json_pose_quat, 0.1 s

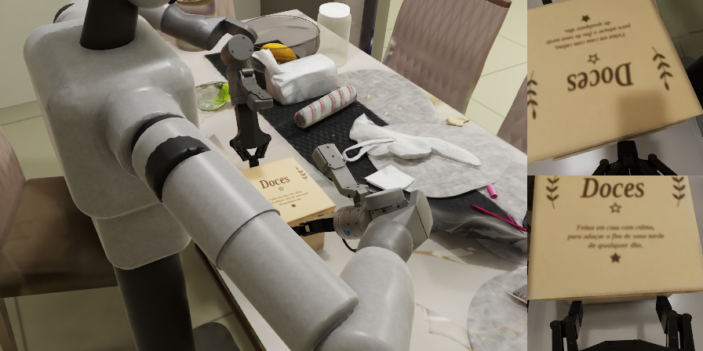R 281 -111 123, -7 74 -67, 100 1 -8, 72. L 272 85 138, -17 -61 -77, -98 16 9, 0. Camera -147 -702 830, 38 68 -63, 87 -49 0
{"right": {"position": [0.281, -0.111, 0.123], "rotation": [0.316, -0.653, -0.637, -0.259], "gripper": 0.072}, "left": {"position": [0.272, 0.085, 0.138], "rotation": [0.281, 0.624, -0.706, 0.184], "gripper": 0.000}}

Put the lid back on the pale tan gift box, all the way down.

{"right": {"position": [0.272, -0.095, 0.128], "rotation": [0.325, -0.645, -0.638, -0.267]}, "left": {"position": [0.261, 0.084, 0.141], "rotation": [0.290, 0.614, -0.710, 0.188]}}
